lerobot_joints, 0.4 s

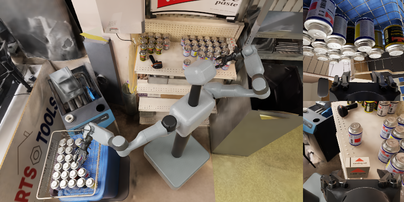R joints -8 -72 -35 110 80 -11 -77, 180 -477 135, 58 34 -74, 51 -86 0, 89. L joints 153 13 -98 -64 49 17 87, 290 859 -110, -37 78 -50, -92 -37 11, 56. Camera -381 694 1503, 39 -33 -86, -65 -76 0
{"right_j1.pos": -7.9, "right_j2.pos": -71.8, "right_j3.pos": -34.7, "right_j4.pos": 110.1, "right_j5.pos": 80.1, "right_j6.pos": -11.1, "right_j7.pos": -77.1, "right_grip.pos": 100, "left_j1.pos": 153.5, "left_j2.pos": 12.9, "left_j3.pos": -97.9, "left_j4.pos": -64.2, "left_j5.pos": 49.4, "left_j6.pos": 17.0, "left_j7.pos": 87.3, "left_grip.pos": 63}

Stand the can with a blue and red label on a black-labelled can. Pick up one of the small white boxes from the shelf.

{"right_j1.pos": -8.7, "right_j2.pos": -72.2, "right_j3.pos": -35.0, "right_j4.pos": 110.1, "right_j5.pos": 80.7, "right_j6.pos": -10.3, "right_j7.pos": -77.0, "right_grip.pos": 100, "left_j1.pos": 149.1, "left_j2.pos": 14.8, "left_j3.pos": -89.9, "left_j4.pos": -61.7, "left_j5.pos": 46.3, "left_j6.pos": 17.7, "left_j7.pos": 86.4, "left_grip.pos": 63}
